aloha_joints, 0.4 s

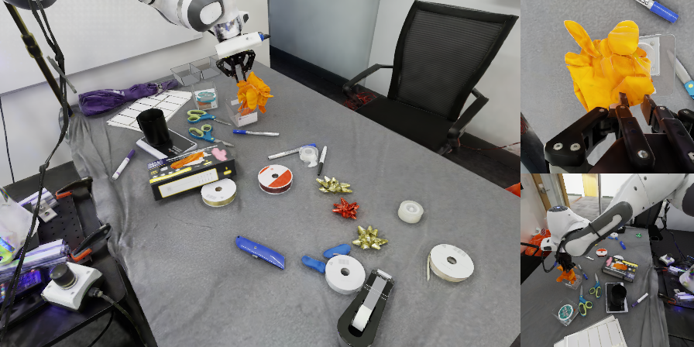R joints 10 46 1 -78 1 135 -62, 771 146 158, 18 5 -98, -93 34 -15, 23. Camera 281 -727 624, 39 63 -68, 82 -57 -6
[0.175, 0.800, 0.009, -1.365, 0.021, 2.358, -1.085, 0.26]

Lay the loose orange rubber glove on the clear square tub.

[0.204, 0.762, 0.002, -1.490, 0.009, 2.457, -1.049, 0.00]
